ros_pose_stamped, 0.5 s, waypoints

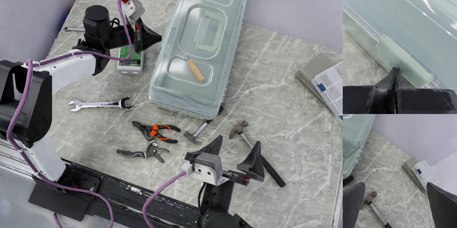R 254 -119 245, 100 5 -1, 4 -77 64, 89. L 517 177 124, 64 -74 -18, -70 -67 25, 0. Camera 160 16 763, 20 6 -98, 33 -95 1
right_pose: {position: {x: 0.2536, y: -0.1189, z: 0.2455}, orientation: {x: 0.660, y: 0.260, z: 0.669, w: 0.223}}
right_gripper: {position: 0.0886}
left_pose: {position: {x: 0.5169, y: 0.1767, z: 0.1244}, orientation: {x: 0.735, y: -0.229, z: 0.542, w: 0.337}}
left_gripper: {position: 0.0000}

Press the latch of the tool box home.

left_pose: {position: {x: 0.5184, y: 0.1695, z: 0.1222}, orientation: {x: 0.738, y: -0.228, z: 0.538, w: 0.338}}
